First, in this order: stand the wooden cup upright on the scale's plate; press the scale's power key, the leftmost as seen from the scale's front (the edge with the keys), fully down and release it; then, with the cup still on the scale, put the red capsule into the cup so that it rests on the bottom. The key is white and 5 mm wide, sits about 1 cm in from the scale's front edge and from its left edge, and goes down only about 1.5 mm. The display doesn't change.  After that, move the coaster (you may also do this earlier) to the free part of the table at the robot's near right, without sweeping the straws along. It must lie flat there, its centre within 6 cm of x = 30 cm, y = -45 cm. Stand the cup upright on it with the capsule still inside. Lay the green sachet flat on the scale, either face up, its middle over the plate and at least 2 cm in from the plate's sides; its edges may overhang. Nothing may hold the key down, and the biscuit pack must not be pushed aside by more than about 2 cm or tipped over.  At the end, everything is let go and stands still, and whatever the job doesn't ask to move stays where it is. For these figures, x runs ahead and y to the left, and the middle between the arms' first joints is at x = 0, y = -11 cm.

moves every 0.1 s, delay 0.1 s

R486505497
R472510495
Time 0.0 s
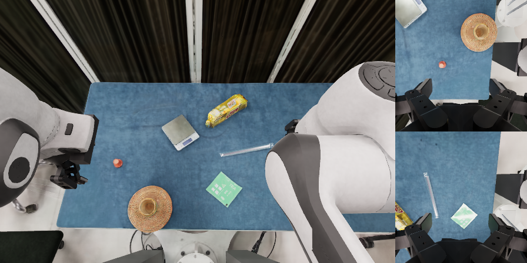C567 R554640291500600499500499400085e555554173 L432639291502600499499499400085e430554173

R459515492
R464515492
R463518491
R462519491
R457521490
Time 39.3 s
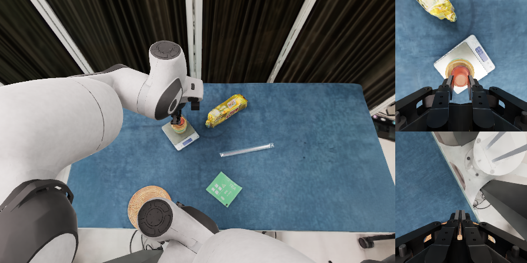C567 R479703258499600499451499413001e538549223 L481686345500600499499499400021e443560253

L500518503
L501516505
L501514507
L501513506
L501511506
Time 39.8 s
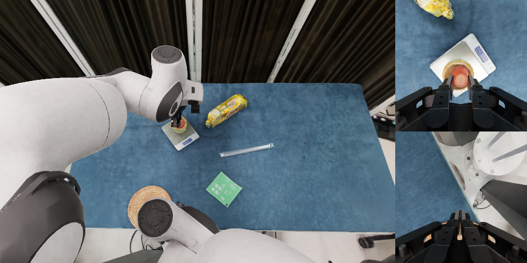C567 R479703258499600499451499413001e538549223 L481691345499600497498497400021e444562255

L501507506
L501504506
L501501506503499499515
L500501505503499499515
L500501505503499499515
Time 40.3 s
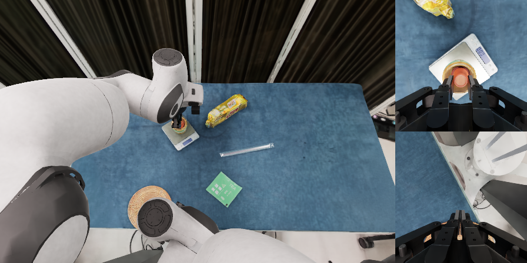C567 R479703258499600499451499413001e538549223 L481693345500600498498498400032e444563257

L500501504502499499509
L499501503
L499501501
hold
hold
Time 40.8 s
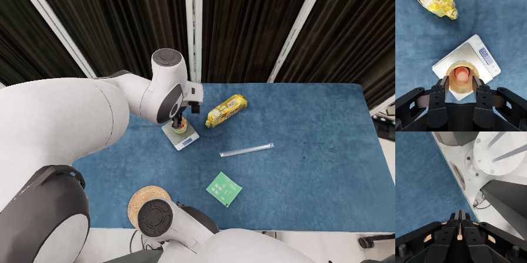C567 R479703258499600499451499413001e538549223 L481693347500600499499499400036e444563256

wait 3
L500492498
L501485498
L501468498
L500451498
L500455496
L500465495
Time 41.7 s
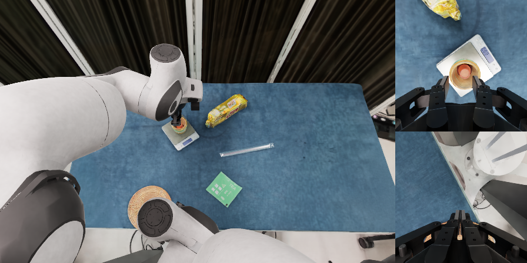C567 R479703258499600499451499413001e538549223 L481685348500600501499501400036e444561254

L501480494
L501492493
L502497494
L502499496
L502498498
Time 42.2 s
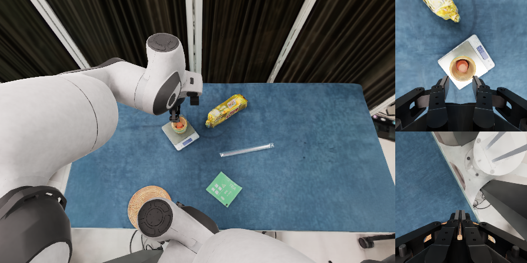C567 R479703258499600499451499413001e538549223 L481681346500600499500499400036e443559251

L502498500
L501498501
L500498501
hold
hold
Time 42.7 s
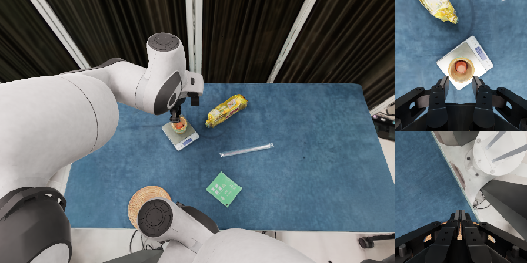C567 R479703258499600499451499413001e538549223 L481680346500600499499499400036e443559251

hold
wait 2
L491502489500503501492
L482503477500506501492
L473504465500508501495
L467504457500509500493
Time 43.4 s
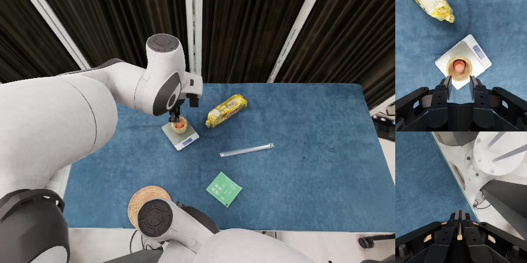C567 R479703258499600499451499413001e538549223 L479681343499600498494498400028e442557248

L465504454501509500493
L465503453502509499494
L466503453502509499493
L467503453502509499493
L467503454503509499495
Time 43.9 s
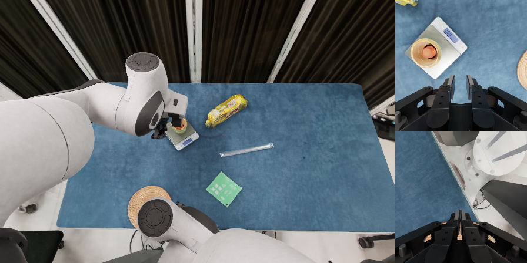C567 R479703258499600499451499413001e538549223 L467683328499600495483495402014e438552238

L468503455503509500492
L467503455503509500492
L467503456503509500494
L467503456503509499494
L467503457503509499494
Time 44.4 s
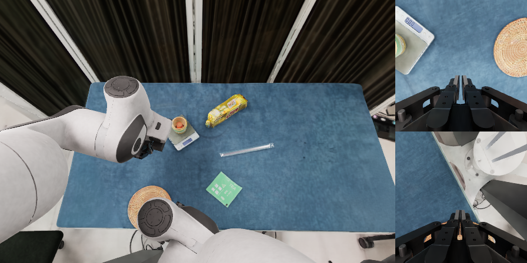C567 R479703258499600500451499413001e538549223 L457684312498600493471493405004e435548227

L467502457503509499500
L467502457504509499500
L467502458504510499500
L467503458504510499500
L469509459504509499499
